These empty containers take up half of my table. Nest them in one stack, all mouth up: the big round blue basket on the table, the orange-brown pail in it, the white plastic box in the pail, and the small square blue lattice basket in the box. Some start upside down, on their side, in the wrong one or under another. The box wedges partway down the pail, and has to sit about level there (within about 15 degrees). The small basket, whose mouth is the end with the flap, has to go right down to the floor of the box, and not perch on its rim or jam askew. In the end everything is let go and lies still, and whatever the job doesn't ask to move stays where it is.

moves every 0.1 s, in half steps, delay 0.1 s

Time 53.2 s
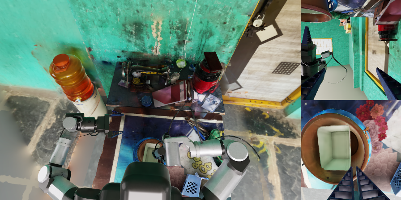C560 R516773310487598517598515486010e588694293 L460747353596525512487500599103e381736281

R545474490480508503500
R549486491480508503517
R562494485474506504517
R555496488478508502510
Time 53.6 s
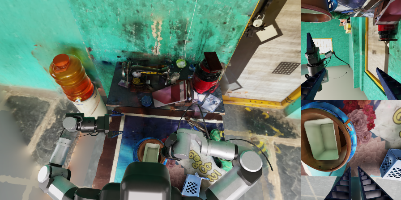C560 R527770305485599499597515480025e596692285 L460747353596525512487500599103e381736281

R553504491480508501500
R560512485474506504500
R555512488478508502500
R553520487478508502500
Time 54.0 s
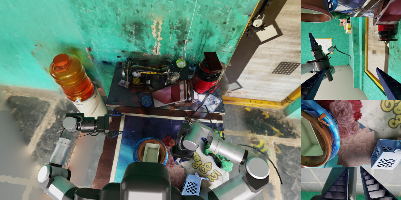C560 R538771302482597484595513473026e600693279 L460747353596525512487500599103e381736281

R558528484474506502500
R553528487476508500500
R545534488478508502500
R546544486474506502500
